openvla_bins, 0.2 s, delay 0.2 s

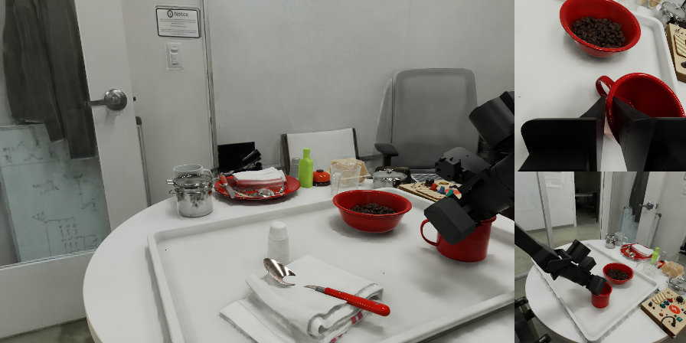R 331 86 589, -18 53 83, 85 -34 41, 5. Camera 321, -3 -97 -26

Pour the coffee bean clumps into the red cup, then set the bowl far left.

128 128 128 128 128 128 86
